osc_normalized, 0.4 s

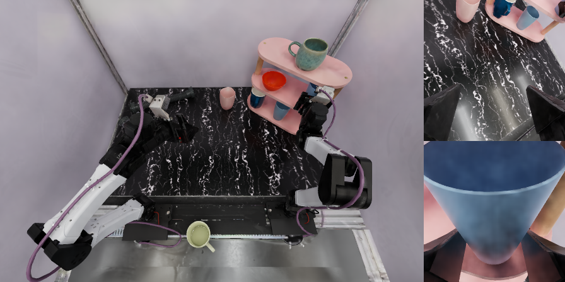R 424 -421 235, 91 -42 0, -42 -91 -1, 69. L 246 115 311, 76 -57 -29, -44 -80 41, 87. Camera -136 21 855, 51 0 -86, -2 -100 -2

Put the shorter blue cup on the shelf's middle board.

[0.003, 0.000, 0.014, 0.004, -0.016, 0.002, -0.17, 0.000, 0.000, 0.000, 0.000, 0.000, 0.000, -1.00]
